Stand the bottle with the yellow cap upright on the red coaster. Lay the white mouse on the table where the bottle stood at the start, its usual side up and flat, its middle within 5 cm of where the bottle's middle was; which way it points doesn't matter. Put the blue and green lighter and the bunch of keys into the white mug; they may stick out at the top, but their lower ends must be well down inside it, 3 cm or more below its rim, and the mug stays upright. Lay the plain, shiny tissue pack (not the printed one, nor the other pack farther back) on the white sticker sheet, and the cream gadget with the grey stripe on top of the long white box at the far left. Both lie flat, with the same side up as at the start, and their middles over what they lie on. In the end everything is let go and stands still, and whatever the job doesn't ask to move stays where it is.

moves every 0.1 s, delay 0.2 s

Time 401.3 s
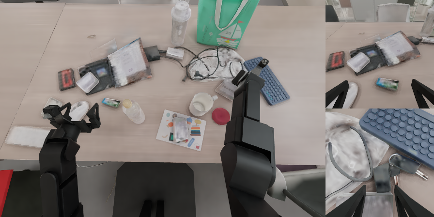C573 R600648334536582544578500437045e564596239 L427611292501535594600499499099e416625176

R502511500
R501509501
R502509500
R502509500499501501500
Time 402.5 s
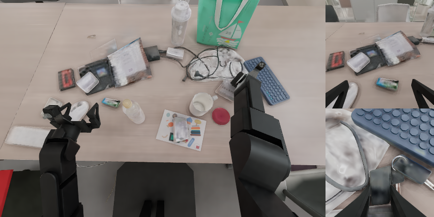C573 R602654335536583543577500436030e567588244 L427611292501535594600499499099e416625176

R500502499500500500491
hold
hold
R500502498
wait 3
R499485498
R498469497500499502490
R494454495506496505490
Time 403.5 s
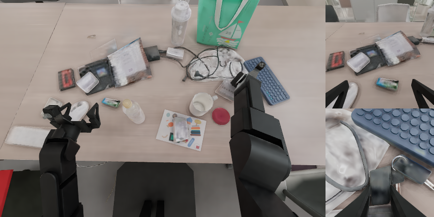C573 R602654334535584542577500436030e567589243 L427611292501535594600499499099e416625176

R487439496509494509490
R483439496511495512490
R480449495511495514490
R476464491509495515490
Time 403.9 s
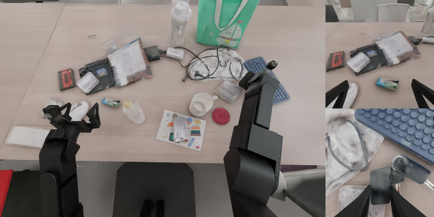C573 R600641328520588543578511439030e567600233 L427611292501535594600499499099e416625176

R473474488508495515490
R469480489507494516490
R468480489507494516490
R470479489507494516490
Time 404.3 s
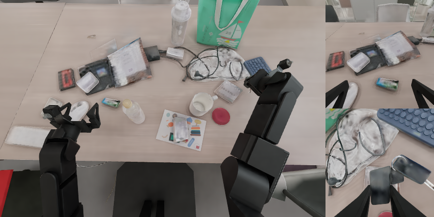C573 R592629322496586551577535447030e566606227 L427611292501535594600499499099e416625176

R471480489506494516490
R471482488506495516490e497508489
R471482488506495517490e501508486
R475486484504493513490
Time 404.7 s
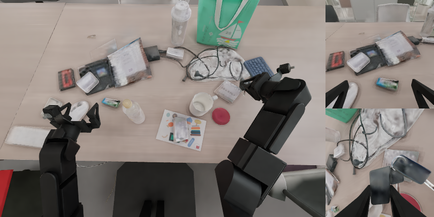C573 R581621317470577556568559456030e563609223 L427611292501535594600499499099e416625176

R478481487505494514490
R481480485505494513490e524501479
R481482484505494512490
R478485483504494512490
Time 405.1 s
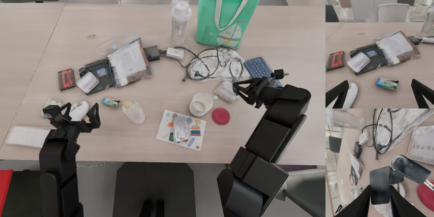C573 R570615311445560557552579467030e565612216 L427611292501535594600499499099e416625176

R473482485505494515490e506504484
R474482484504494514490e504504484
R476483482504494513490
R474481484505494513490
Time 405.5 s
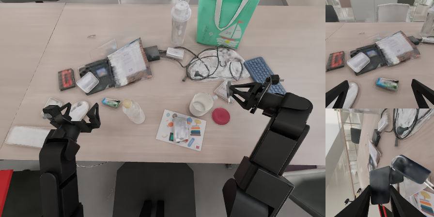C573 R561608305428541555533591475030e569613209 L427611292501535594600499499099e416625176

R474482486505495513490e494507488
R476488489504496510490e497505489
R478497494502497505490
R479499499501497504490
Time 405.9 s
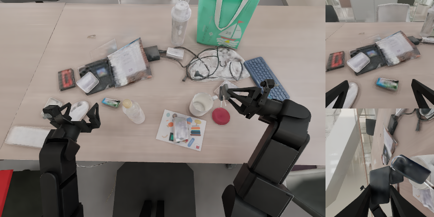C573 R553602298418524552517597482030e569615204 L427611292501535594600499499099e416625176

R477499501502497504490e501500497
R478500502502498504490e507498495
R484506498
R491501498500498500490
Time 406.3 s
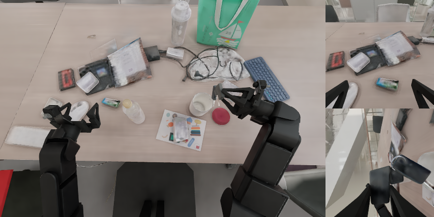C573 R547601298415516551509598485030e568616202 L427611292501535594600499499099e416625176

R490497500e510496498
R488498501501498501490e513494497
R490503498500497499490
R493501499
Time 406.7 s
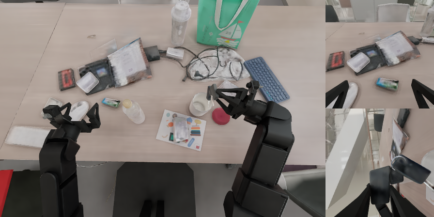C573 R544601299415514550507599485030e571616201 L427611292501535594600499499099e416625176

R494501500e503499499
R494500500e503499499
R496502499
R498501500
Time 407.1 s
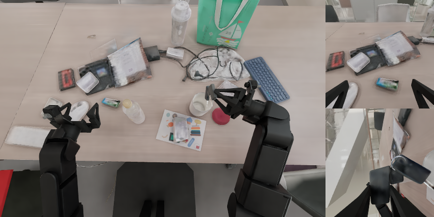C573 R542601298414513549507599485030e573615200 L427611292501535594600499499099e416625176

R497501499
R498501500
hold
hold
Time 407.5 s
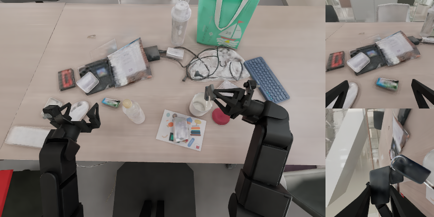C573 R542601298414514548507599485030e573614200 L427611292501535594600499499099e416625176

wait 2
R500510500501501500490
R501519500503501500490
R500529499e504500491
R499531500497500502490e507499492
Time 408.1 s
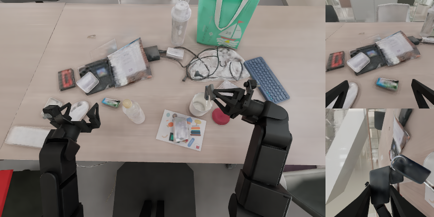C573 R542602298414513549509599489030e574614200 L427611292501535594600499499099e416625176

R498529498497499500490
R502522501
R501518500
R499512500e507497499
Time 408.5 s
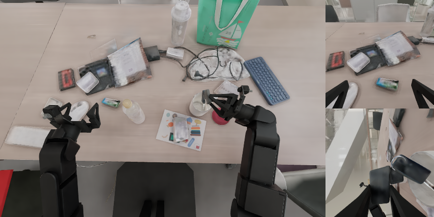C573 R542612298414513549509599489030e575614197 L427611292501535594600499499099e416625176

R497510500e508496499
R499511498
R501511500
R500511500
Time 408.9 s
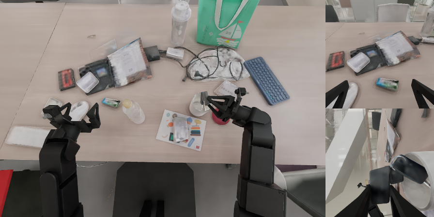C573 R541616298414513549509599488030e577614196 L427611292501535594600499499099e416625176

R499511499
R499512499e504498499
R498510499e505497500
R501508499
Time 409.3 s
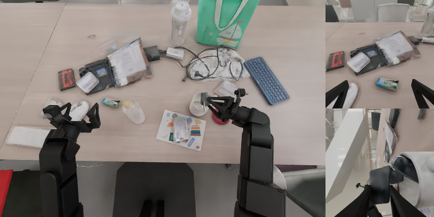C573 R542618298414513550508599489030e577614196 L427611292501535594600499499099e416625176

R502502501
hold
hold
hold
